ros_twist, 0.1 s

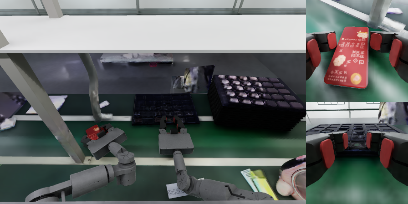R 787 -112 773, 97 2 -23, 2 -100 -1, 59. L 693 371 754, 64 59 -50, 66 -75 -4, 60. Base. Camera 133 0 1529, 74 0 -68, 0 -100 -1

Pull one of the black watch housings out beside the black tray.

right_twist: {linear: {x: 0.000, y: 0.000, z: 0.000}, angular: {x: 0.00, y: 0.00, z: 0.00}}
right_gripper: {position: 0.058}
left_twist: {linear: {x: -0.004, y: 0.011, z: 0.009}, angular: {x: 0.06, y: 0.04, z: -0.02}}
left_gripper: {position: 0.088}
cmd_vel: {linear: {x: 0.000, y: 0.000}, angular: {z: 0.00}}
